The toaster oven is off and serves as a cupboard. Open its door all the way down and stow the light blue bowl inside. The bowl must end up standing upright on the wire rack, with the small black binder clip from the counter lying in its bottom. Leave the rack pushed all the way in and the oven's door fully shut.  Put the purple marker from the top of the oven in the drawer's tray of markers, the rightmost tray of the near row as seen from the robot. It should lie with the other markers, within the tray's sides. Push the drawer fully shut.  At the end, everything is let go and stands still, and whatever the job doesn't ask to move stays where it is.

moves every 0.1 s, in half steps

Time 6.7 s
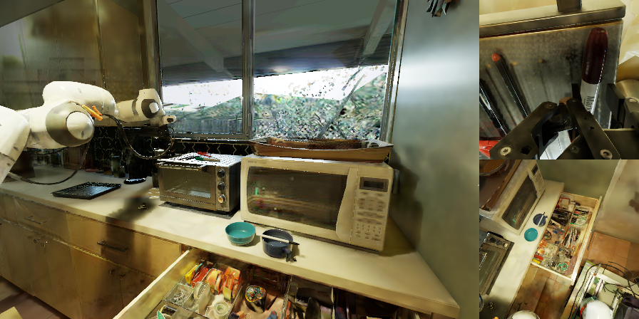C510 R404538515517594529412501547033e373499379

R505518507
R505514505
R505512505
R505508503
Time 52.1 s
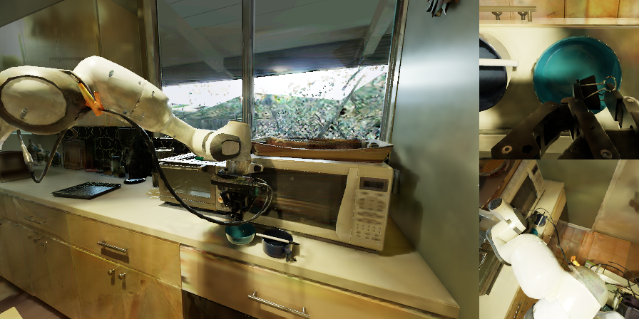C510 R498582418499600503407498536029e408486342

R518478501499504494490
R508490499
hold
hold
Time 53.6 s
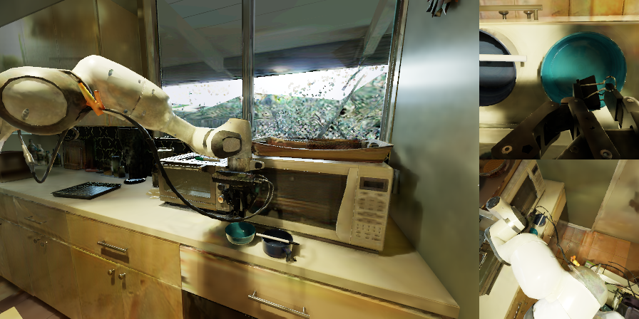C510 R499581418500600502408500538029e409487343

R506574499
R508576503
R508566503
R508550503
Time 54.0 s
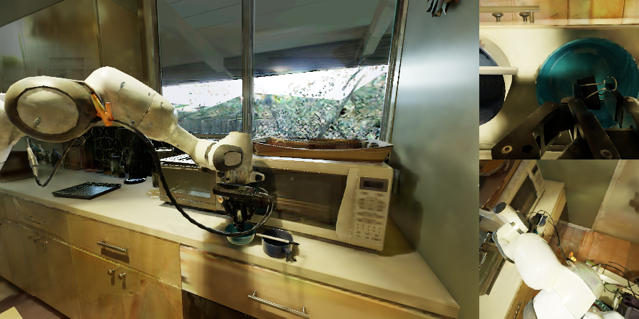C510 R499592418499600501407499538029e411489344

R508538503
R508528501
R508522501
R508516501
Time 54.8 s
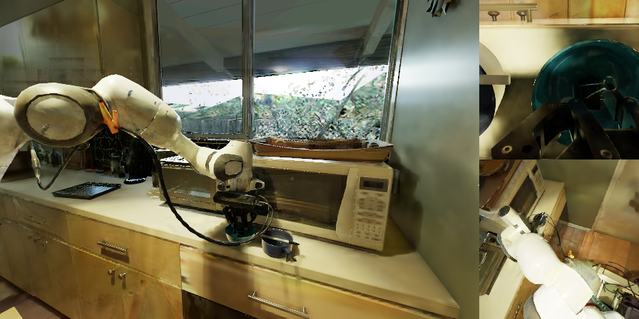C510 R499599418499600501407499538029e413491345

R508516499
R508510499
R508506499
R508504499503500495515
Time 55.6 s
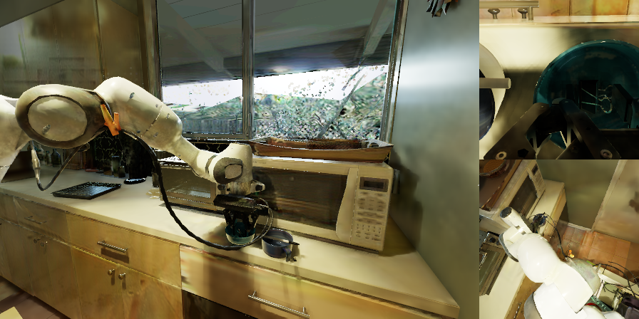C510 R500601418501600502408500538044e414492345

hold
R500496500
R500496500
R500496500
R500496500
R500496500
R498496500
R498496500
R498496500
hold
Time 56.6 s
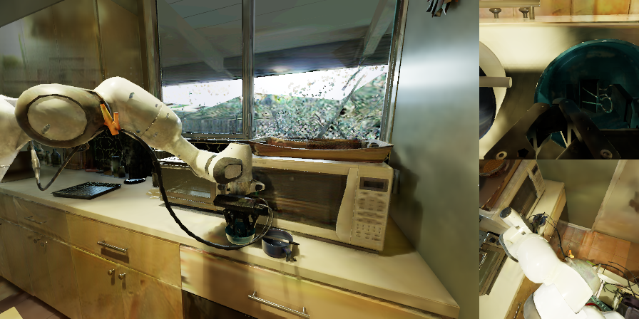C510 R500601419501600502407500538044e414492345

hold
hold
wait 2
R497454494
R495408491
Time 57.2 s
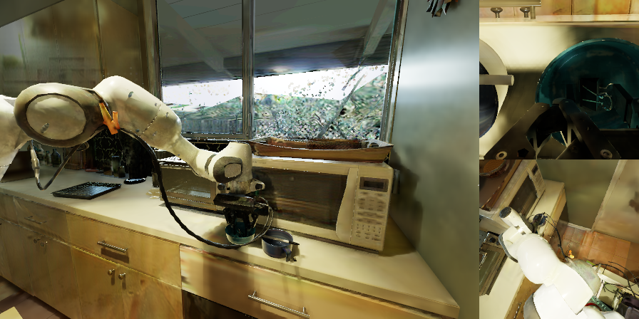C510 R501599418502600502407501538044e412491344

R459386508504500501460
R425382527508500501460
R391394544512500500460
R370410550512500500469
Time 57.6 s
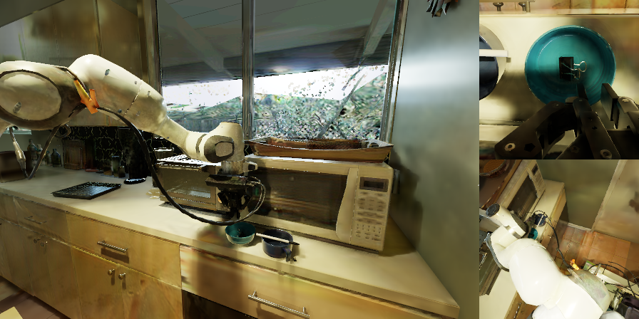C510 R493581423505600505407502537018e404483341

R361418547514500500478
R363418544514502500487
R369418544516502498500
R375416545516502498500
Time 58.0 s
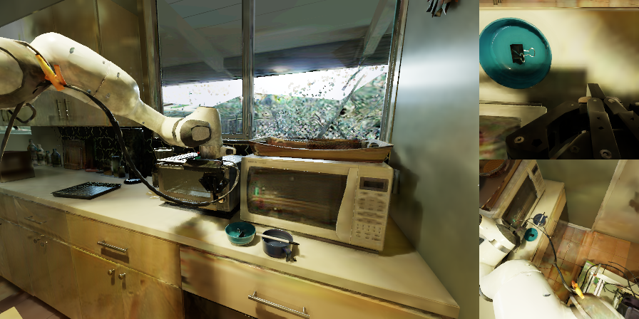C510 R474568431506599510407501537000e390476338

R375416547518502497500
R378416548518502497500
R378418552518502495500
R381418554518502495500
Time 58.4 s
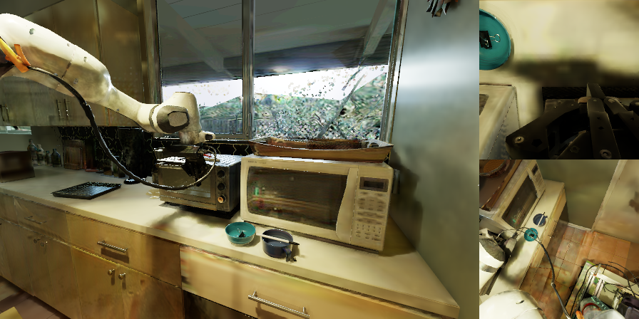C510 R456555438508598517407501537000e378471333

R381422560517502491500
R384424564518504487500
R398434562517506479500
R413444557516508473500
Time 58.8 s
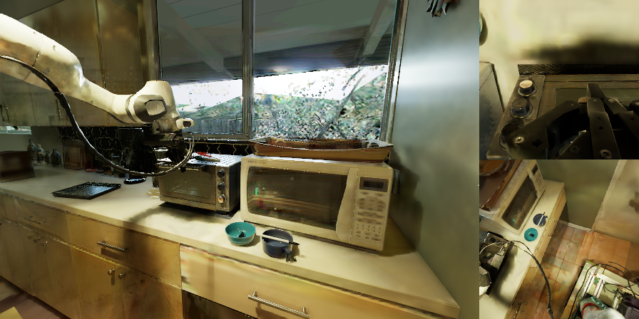C510 R438543448516596525408506539000e367469329

R428454549514510470500
R435458550511510468500
R437460552511510468500
R441460551512510470500
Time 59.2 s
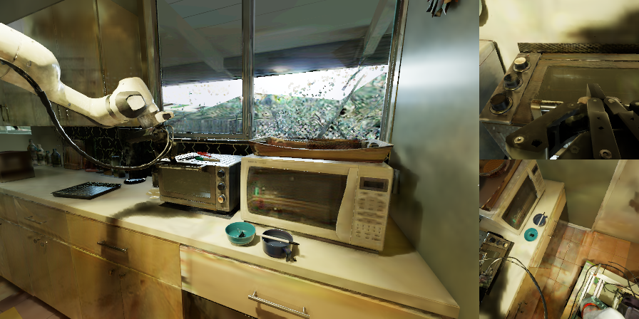C510 R428536455533590528412518545000e360469326

R457470541511508478500
R467474535509506480500
R474476532508504483500
R476478532508504485500
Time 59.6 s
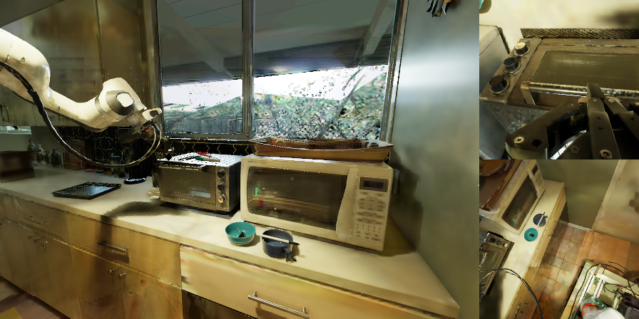C510 R421533460544585530416526548000e357469326

R478478531508504487500
R482478529506504489500
R488480526505502491500
R490480526505502493500
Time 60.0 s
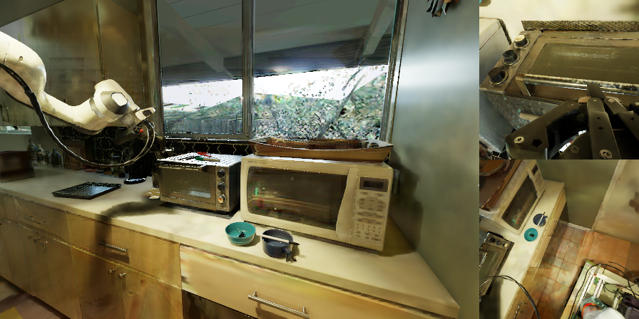C510 R418531462549582531419530550000e356469326

R494478525505502493500
R494478525505502493500
R494478525505502493500
R497480521
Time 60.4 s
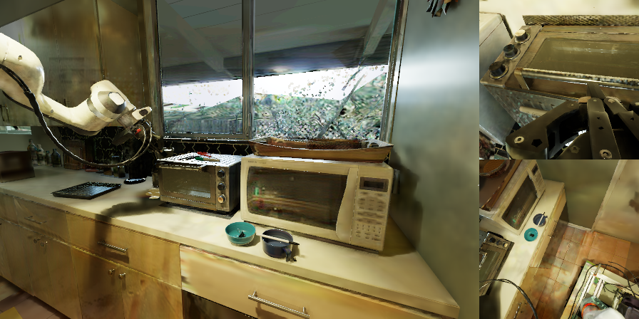C510 R416530464552579532420532551000e356469326

R501484518
R504486516
R504486516
R504486516
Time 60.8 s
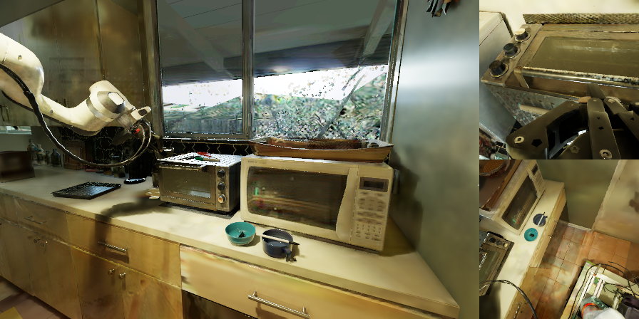C510 R416530464553579532421532552000e356469327

R504486516
R504488514
R501494510
R501500508
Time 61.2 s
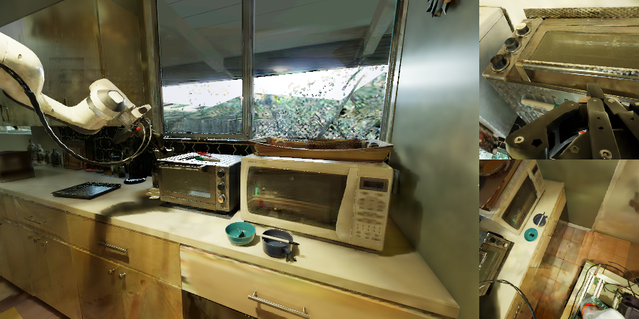C510 R416528465553578533421532552000e355469327

R501504506
R501506504
R500504500
hold
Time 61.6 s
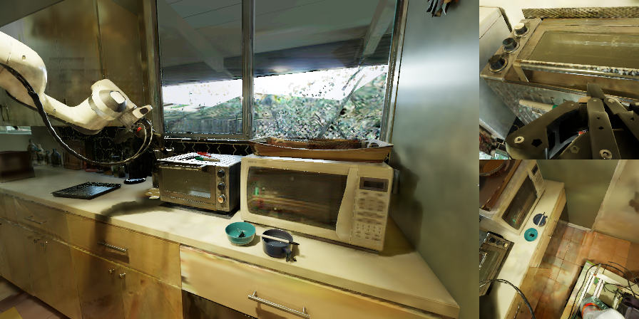C510 R416528466553578533421531552000e356469328

hold
hold
hold
R505510519508500497500
R512522541515500494500
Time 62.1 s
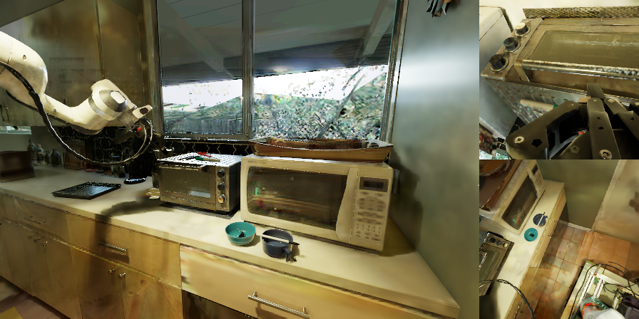C510 R417528467554577533422532553000e357469329

R517532560523500493500
R521542572527498492500
R514536553522498497500
R511536549520496499500
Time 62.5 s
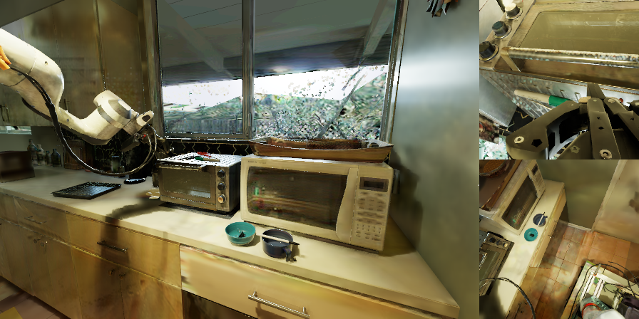C510 R420533475558571540424531557000e363470333

R509530545520496497500
R507526546520496497500
R501522534516496500500
R500522526512496502500
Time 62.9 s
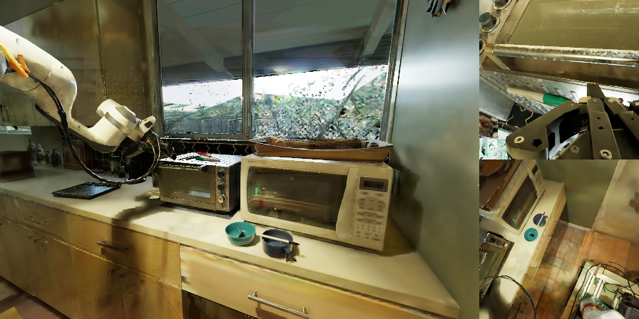C510 R422536480560566545424529559000e368470336

R497522521508498501500
R497522519506498501500
R494520515506496501500
R496520511505496503500
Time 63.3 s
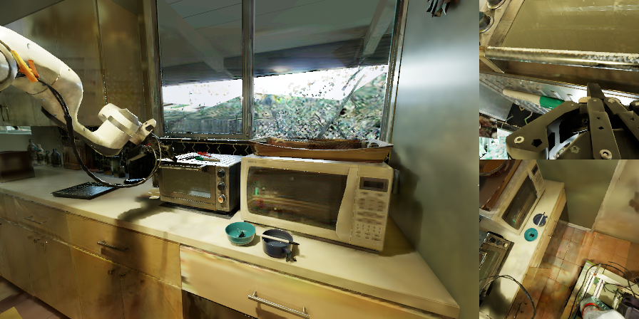C510 R422539481561564547425528560000e370471337

R495520507
R493522507
R493522505
R491520505
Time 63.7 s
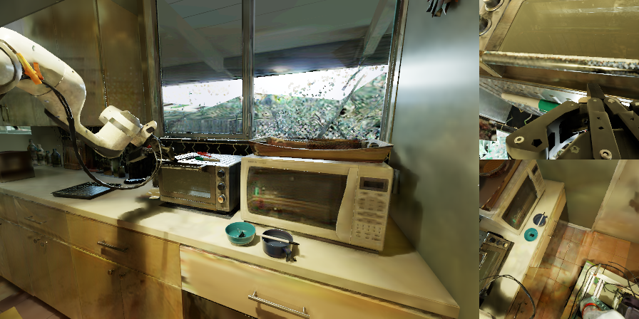C510 R423541482561564547425527560000e372471338

R490516503
R488512504
R488510504
R490508503
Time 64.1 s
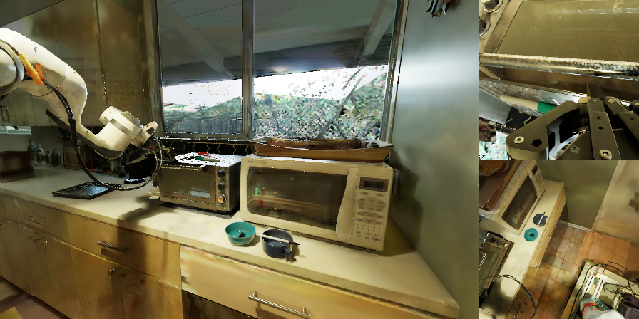C510 R423541482560564547425527560000e372471338

R490508503
R492510501
R495508497
R497506494
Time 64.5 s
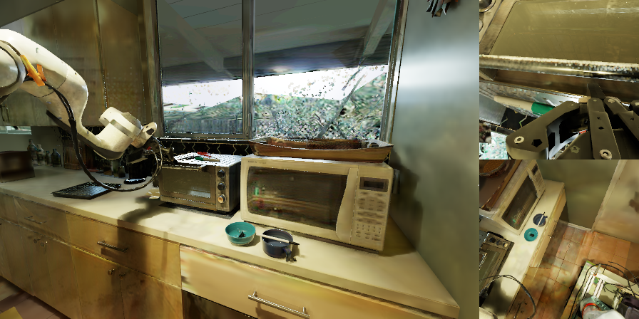C510 R421542483559565549423525559000e372472338

R501502494
R503500495
R503498495
R501496496
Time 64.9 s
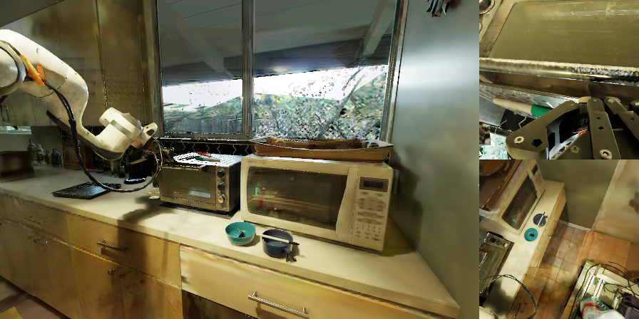C510 R421543483558565549423525559000e372471338

R501496496
R501496496
R501496496
R499496496
R499496496
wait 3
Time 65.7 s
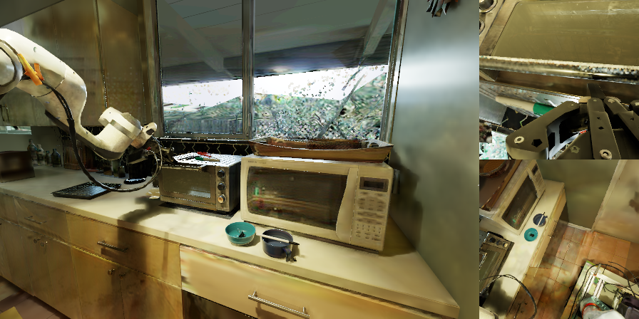C510 R421542482559564549423526559000e372471338

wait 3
R495506493
R492512485502500500500
R488516471504500497500
R486516460506502497500
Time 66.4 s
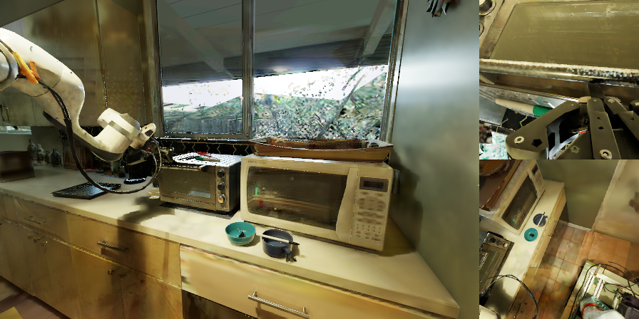C510 R421543481559564550423525559000e370471337

R480524444505502495500
R476532433505502495500
R475540427507502495500
R477544425507502495500
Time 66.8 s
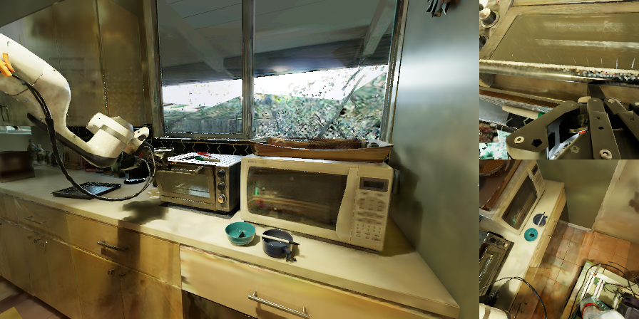C510 R417546474560560553423523560000e362470332

R479546426507502495500
R480548430507502493500
R482548434507500493500
R483548440507500495500
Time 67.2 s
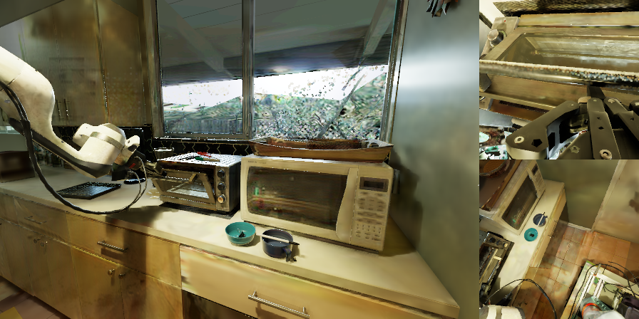C510 R414554464561557555424522561000e355469328

R484550446507500495500
R483550452509500495500
R482552460509500493500
R483552466509500493500
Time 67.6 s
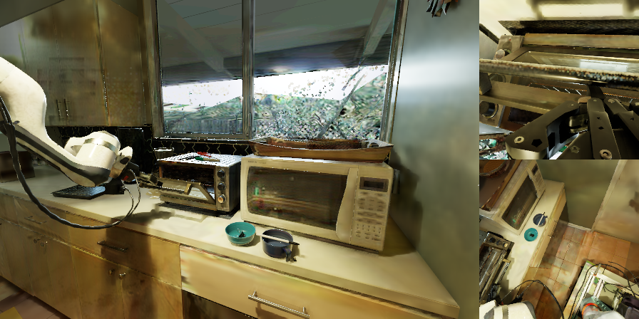C510 R412563456562554557424521562000e351470326

R484550474509500493500
R487544482511502492500
R487538484511500492500
R486534486511500492500
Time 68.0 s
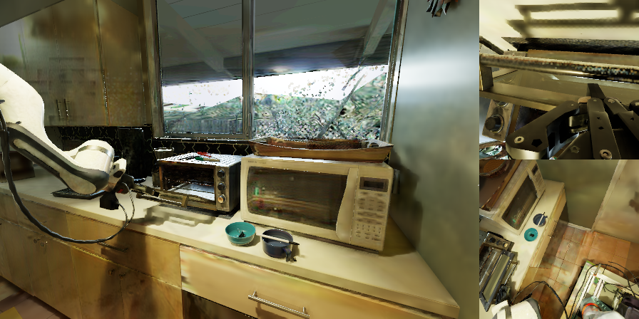C510 R410572450563551559425519563000e349470326

R484538484507500495500
R480540485503498495500
R476546489
R477552495501496496500
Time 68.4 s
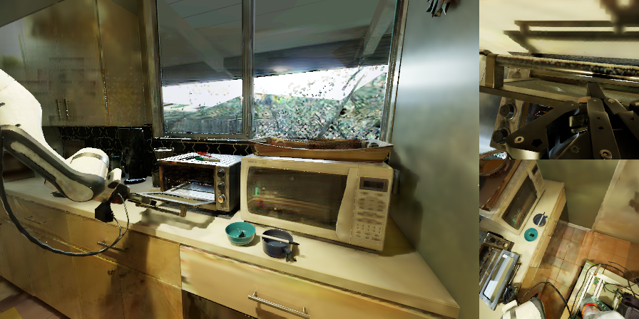C510 R409580443564551558426520564000e350470327

R479554505500496498500
R480552515
R483540523
R484534529
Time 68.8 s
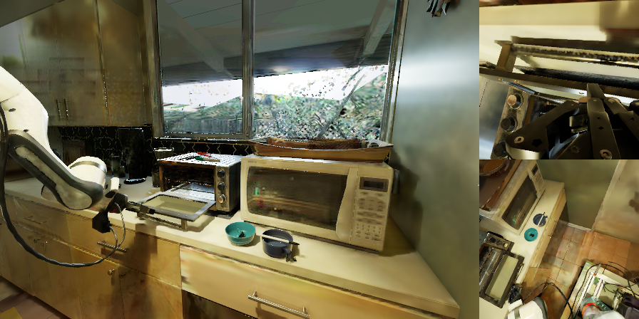C510 R409587440564552557426521564000e354470329

R484530531502496500500
R484526531
R482522531
R484514531
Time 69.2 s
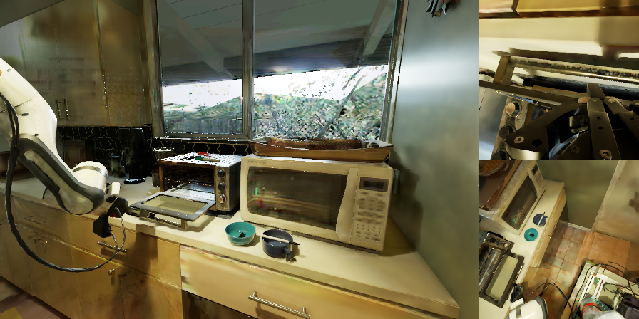C510 R409592440564553556426521564000e359470332

R482512529
R482512529
R482512527504496499500
R481510525
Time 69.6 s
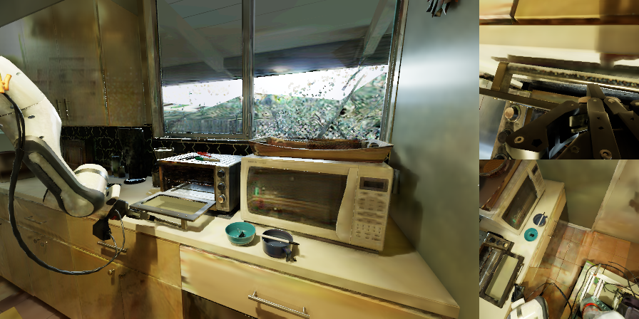C510 R408594440564553556426521564000e361470333

R484504527
R484500527504494497500
R484496529504494497500
R486494528504496497500
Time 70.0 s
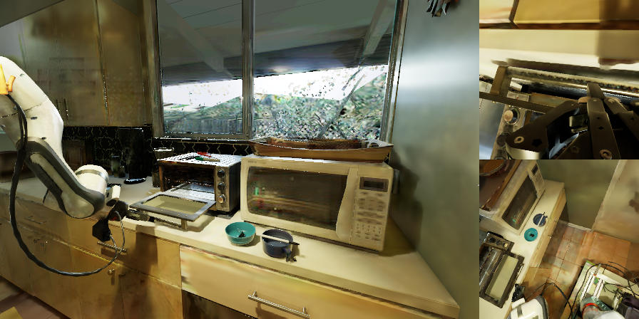C510 R408595440563553556426521564000e363470334

R486494528504496497500
R486496526504496497500
R489496522
R496498515
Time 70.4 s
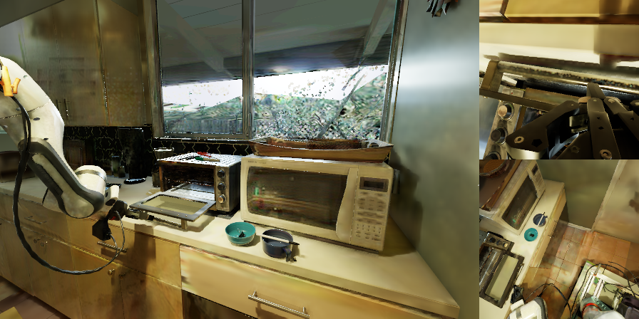C510 R406595443563552558425522563000e364470335

R499500508
R503500504
hold
hold
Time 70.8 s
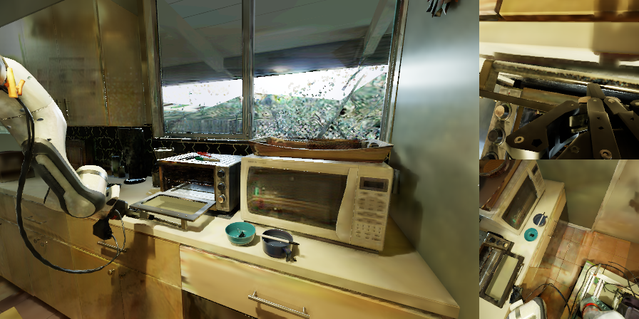C510 R406595444563552558425521563000e364470335

R504498497
R504498497
R504498497
R504498497
R504498497
R504498497
R504498497
R492492471
R482486446
R481444454
R483400470
R492366511504500497519
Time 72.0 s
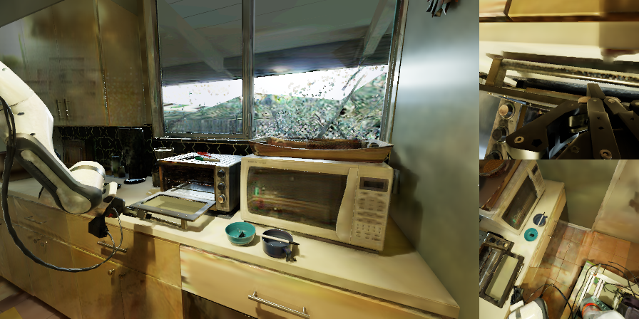C510 R405590440562554557424520562001e355470330

R494352543501496494519
R496376567499490492516
R496410579495486495507
R498442583492484497500
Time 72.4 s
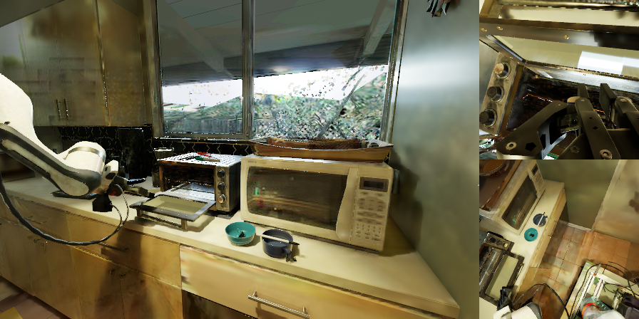C510 R405570450562549561423524559019e346470324

R499472561490488501500
R502484566490486503500
R501488577488484504500
R501484591488482504500
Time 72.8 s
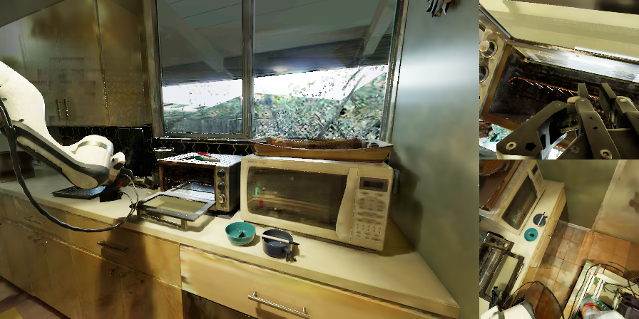C510 R406565459560549563420528553019e351470327

R499492577491486505500
R498492581491486505500
R497490587490486503500
R496482598488484502500
